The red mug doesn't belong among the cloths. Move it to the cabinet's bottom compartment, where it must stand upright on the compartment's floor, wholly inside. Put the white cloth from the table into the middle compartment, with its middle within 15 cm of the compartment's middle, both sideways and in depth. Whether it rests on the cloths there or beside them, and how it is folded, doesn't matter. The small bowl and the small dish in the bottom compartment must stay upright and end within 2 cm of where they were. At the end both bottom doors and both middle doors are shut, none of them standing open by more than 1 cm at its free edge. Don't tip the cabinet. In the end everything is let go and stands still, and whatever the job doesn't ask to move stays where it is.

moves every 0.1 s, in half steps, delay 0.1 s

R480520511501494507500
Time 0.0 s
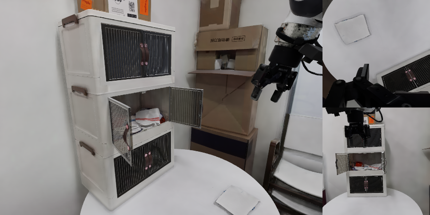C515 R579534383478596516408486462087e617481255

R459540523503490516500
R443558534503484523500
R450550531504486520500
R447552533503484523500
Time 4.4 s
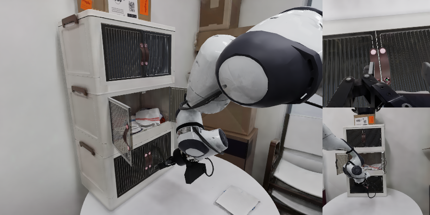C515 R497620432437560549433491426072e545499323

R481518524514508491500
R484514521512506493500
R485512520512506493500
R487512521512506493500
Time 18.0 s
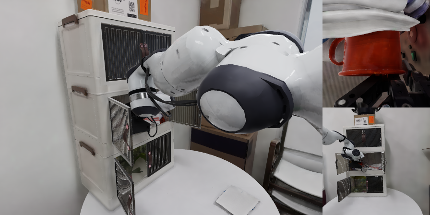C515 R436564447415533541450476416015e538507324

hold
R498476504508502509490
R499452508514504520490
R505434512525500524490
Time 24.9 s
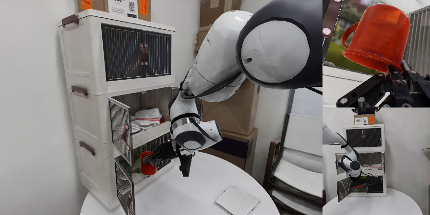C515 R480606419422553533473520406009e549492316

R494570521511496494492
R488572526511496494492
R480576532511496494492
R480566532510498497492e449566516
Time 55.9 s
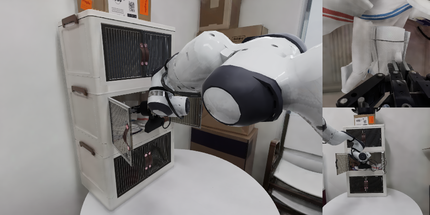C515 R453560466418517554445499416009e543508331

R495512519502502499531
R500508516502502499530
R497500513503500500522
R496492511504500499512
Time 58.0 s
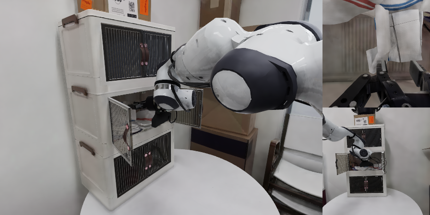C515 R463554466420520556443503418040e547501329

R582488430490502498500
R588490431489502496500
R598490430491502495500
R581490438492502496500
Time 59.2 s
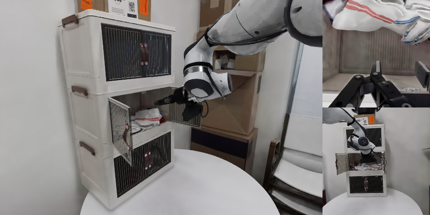C515 R497548454428534561437505423054e569481316

R580498450483508501507
R585500449482510500507
R595504448482510500508
R573504450483508504500
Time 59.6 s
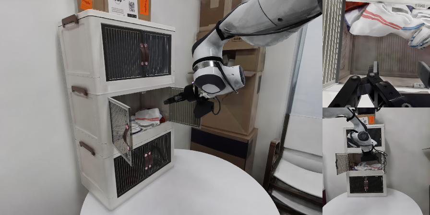C515 R509547452433539563433506426061e577477312

R576506448483508504508
R581508447481508502508
R591508446480510501506
R572508449483506504500
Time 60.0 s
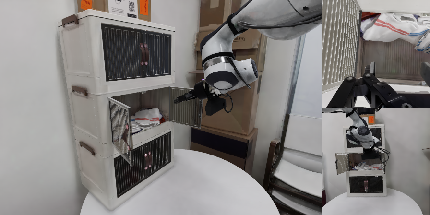C515 R523545449439545565429506430070e586474308

R574510452483506504508
R580512455481508502508
R589516458481510502506
R587516480483508504505
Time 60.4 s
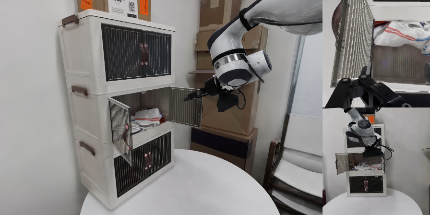C515 R533543448443549566427507432078e593473306

R581518498482506507505
R570522510484504508505
R548528518484502508504
R532526523486500509505
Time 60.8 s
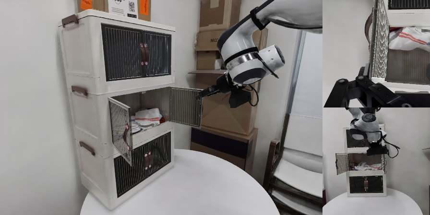C515 R546542451447551568424507435083e598473304

R520526528488500507500
R513528528488500507500
R507530525488500507500
R505530522488500507500
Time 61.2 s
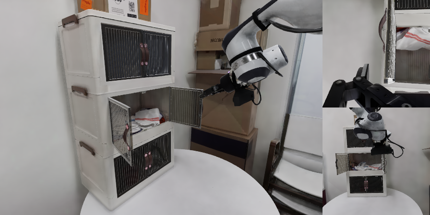C515 R551542455447552567424506435087e596473306

R504526517489500509500
R506524516489500509500
R506522513489502512500
R506520513489502512500
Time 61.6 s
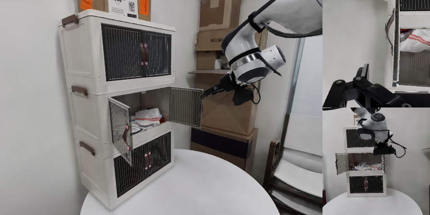C515 R552543458447553566425507434087e592474309

R504520507489502512500
R500520503489502512500
R497520500489502512500
R496520495490502513500
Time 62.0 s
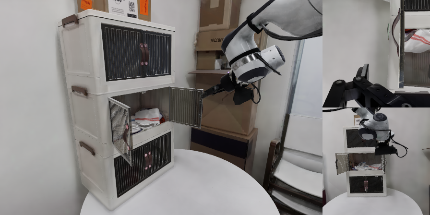C515 R553543460447553566425507435087e590474310

R496518495492500512500
R498518494492500512500
R499516496492502509500
R499510496495502507500
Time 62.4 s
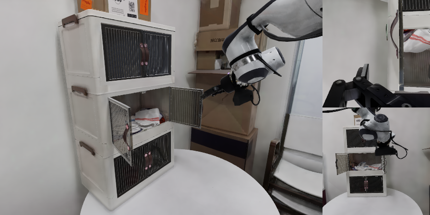C515 R553544460446553565424503435087e590474311

R496506495
R496502495
R496502495
R497500497
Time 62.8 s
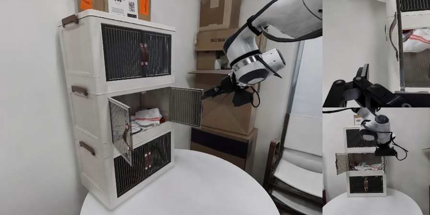C515 R553545460445553565424500435087e589474311

R499500496
hold
hold
hold
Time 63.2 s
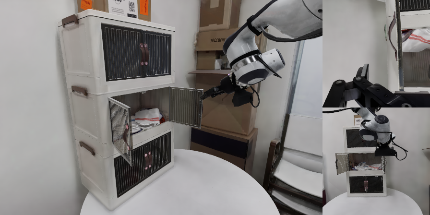C515 R553545460445553564424500435087e589474311

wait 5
R475498513
R449498529
R442498537
R426502530
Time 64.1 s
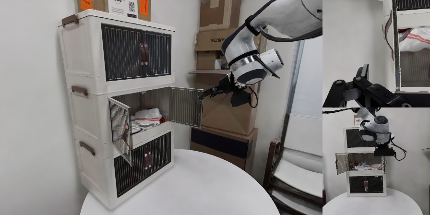C515 R549545460444552564424499435087e588475311

R416506520
R435508515
R441504494500502497500
R446502475500500497500
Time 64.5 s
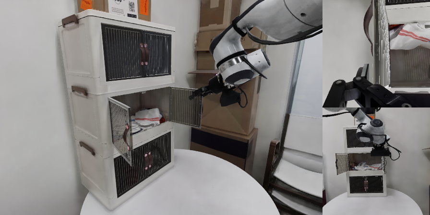C515 R538545460443553563425499433087e584476312

R443500456
R455500457
R448498449500498500500
R442496444
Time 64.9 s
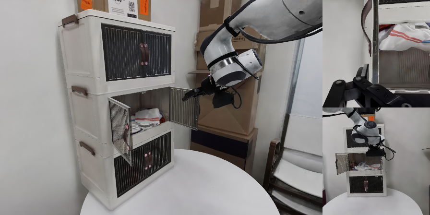C515 R530546456444553563426500433087e583475311

R432496442500496500500
R445496452
R438496463500496500500
R432498471
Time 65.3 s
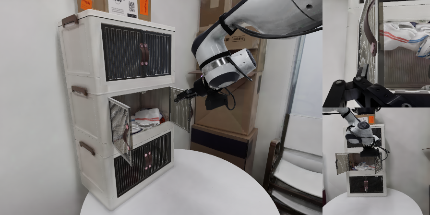C515 R520546448442553561427500431087e584474308

R422498474500496500500
R436498482
R432500496
R425500510502500499500
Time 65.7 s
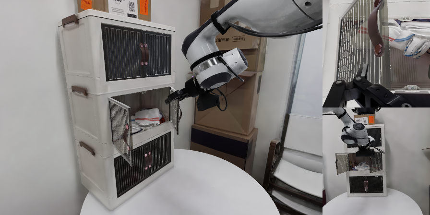C515 R509545443439553559430499428087e583474307

R411502521
R425504525503500497500
R421508536
R416508546502500499500
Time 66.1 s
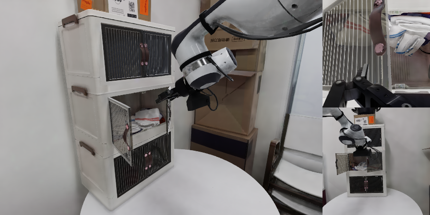C515 R498545442438553558432499427087e576476308

R413506551502498499500
R414508555
R419512559500496497500
R433514557e436544545
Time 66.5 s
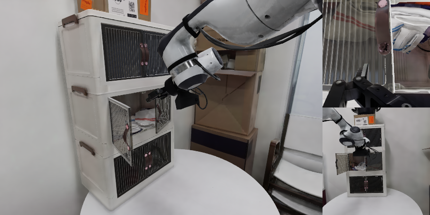C515 R487544446437553557433500426087e568479311

R448514556e446540544
R464514550
R473514543
R474512537
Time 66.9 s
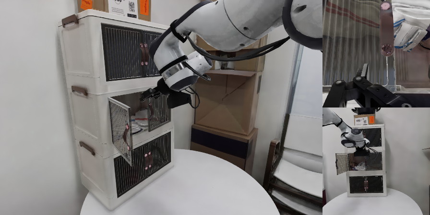C515 R482544450437552557433500426087e563483314

R471512534
R477514529
R482516525
R507518499
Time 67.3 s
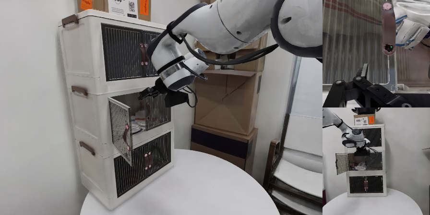C515 R480543453437552558433500426087e561484315

R531516475
R544516462
R546512434499492498500
R540506410502486499500
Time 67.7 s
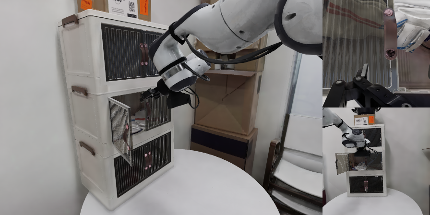C515 R483545451438553557432500426087e563483314

R533502392502484499500
R526500383502482499500
R522500379500482500500
R521502377502482499500
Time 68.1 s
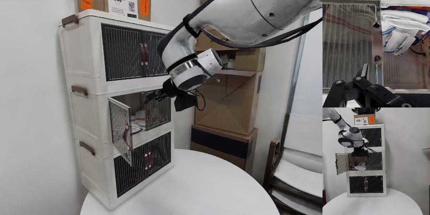C515 R487545439434553553437499423087e573477309

R519502404502484499500
R519502404503484497495
R519500404503484497495
R522500397505484496495
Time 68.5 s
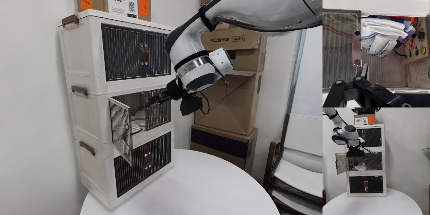C515 R489545425430553548442498419085e584473304

R518500415505486496500
R520498411505484496500
R520498408505484496500
R521498400506482495500
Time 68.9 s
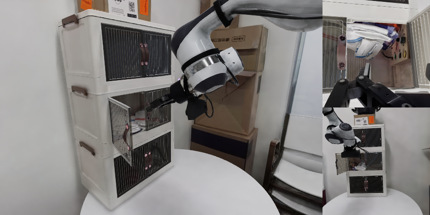C515 R490546411427553543448497415082e595472300

R520496417506486498500
R516494415506486498500
R510494411506486498500
R506496407507484496500
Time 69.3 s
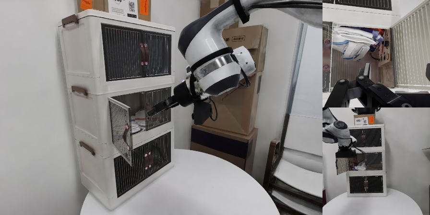C515 R491546399424553538453497412082e604472297

R483496410507488496500
R464496418506490498500
R450498430505494496500
R436500447503498497505e461494496
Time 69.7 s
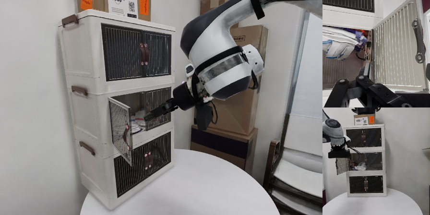C515 R488545387422553534459498409082e609472294

R424502464503500497505
R425504481
R426506527505502496500
R430506566506504495500
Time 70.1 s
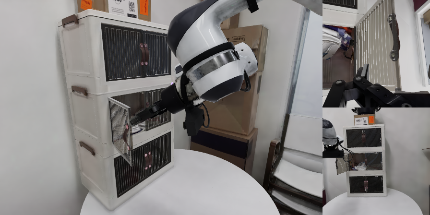C515 R479545378421552532461497408087e606472294

R441506577506504495500
R470508589505504496500
R497508598503504497500
R511506589
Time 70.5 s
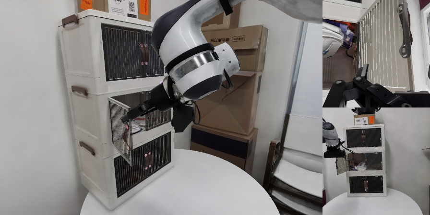C515 R473545387423553535458499409087e597471296

R530502587503504497500
R543500581503504497500
R552500582503504497500
R540502565
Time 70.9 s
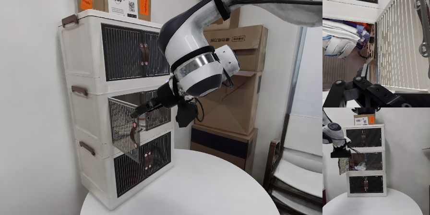C515 R479545397424553538454499411087e595471298

R539500569503504497500
R537500576503506497500
R540500586503506497500
R528502575
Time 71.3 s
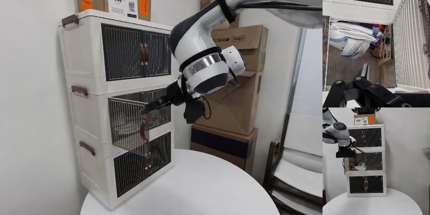C515 R487545405426553541450498413087e596472299

R520504584502504496500
R512506594503506495500
R509506606503508495500
R502508591503506495500
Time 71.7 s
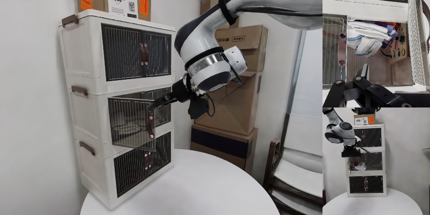C515 R492544415427552544447498415087e594472300

R492510597502508496500
R484510604500508497500
R477510614500510497500
R479510597500510497500
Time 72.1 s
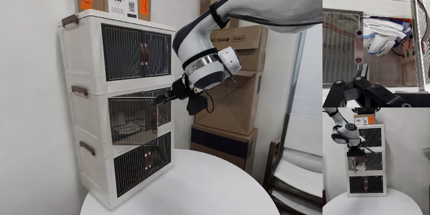C515 R493544426429552548444500417087e587473304

R469512601500512497500
R459512601499512498500
R453510606497514500500
R447512603499514498500
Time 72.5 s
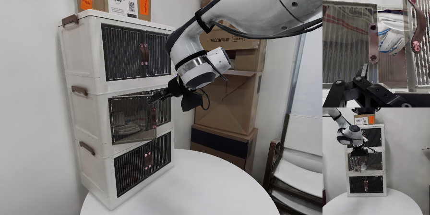C515 R490544438433553552439500421087e577476308

R443516598499514498500
R446516583499510498500
R452516571500506497500
R464516558
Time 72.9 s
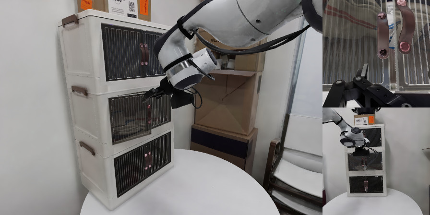C515 R483544448436552556434500425087e566481313

R474514547
R479514541
R479514538
R483514532
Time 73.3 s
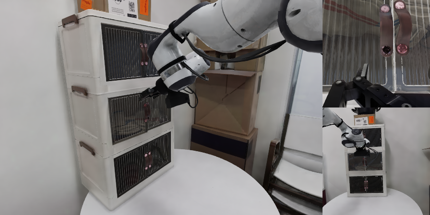C515 R480544451436552557433500425087e563483315

R488516526
R513516503
R536514481
R539516478
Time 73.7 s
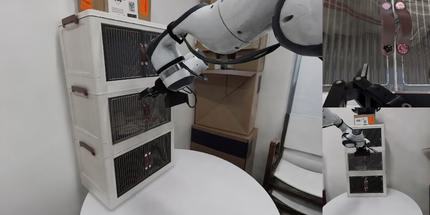C515 R480544452437552557433500426087e563483315

R554506456497498497500
R560496443499498496500
R560492438498496494500
R555490437498494494500
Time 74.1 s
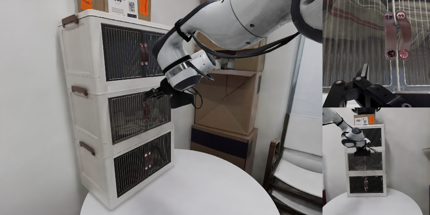C515 R486544449437553557432499427087e567481313

R547492444498494494500
R540496451498496494500
R531500459498498494500
R526502466498500494500
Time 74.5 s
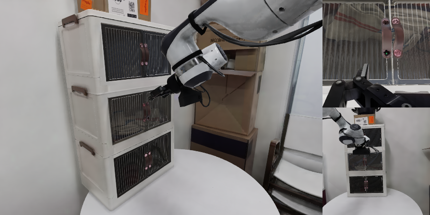C515 R493541442437554556434500425087e576476309

R521502472
R519502476
R519500479
R519500479497500497500
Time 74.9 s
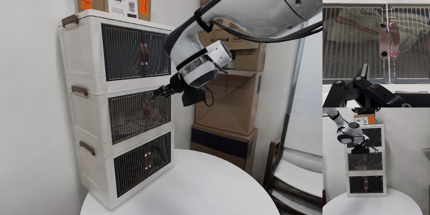C515 R495541439437555555434500425087e580475307

R517500483
R513502487
R509502492
R506504495
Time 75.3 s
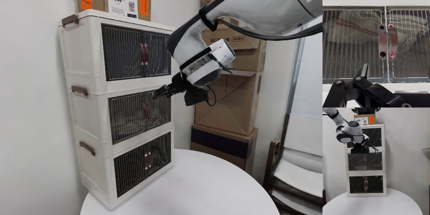C515 R497540437437555555434499425087e583474306

R505504496
R504504499
R504504499
hold
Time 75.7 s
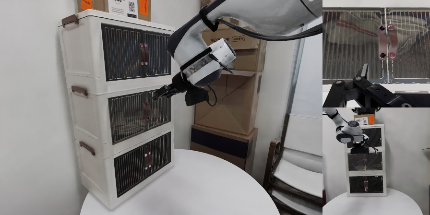C515 R497541436438556555434499425087e583474306

hold
hold
hold
hold
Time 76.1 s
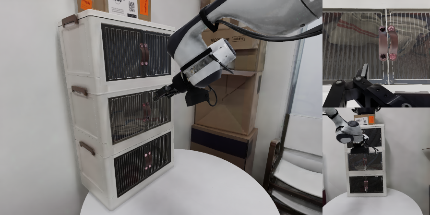C515 R497541436438556555434500425087e583474306

hold
hold
hold
hold
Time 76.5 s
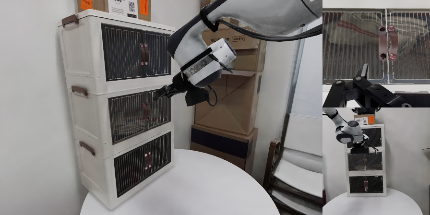C515 R497541436438556555434500425087e583474306

hold
hold
hold
hold
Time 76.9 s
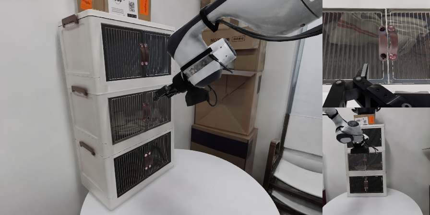C515 R497541436438556555434500425087e583474306

hold
hold
hold
hold
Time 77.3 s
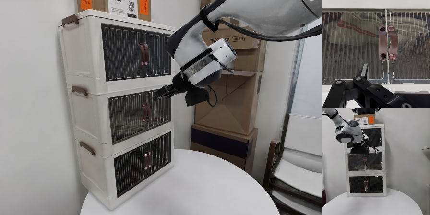C515 R497541436438556555434500425087e583474306

done
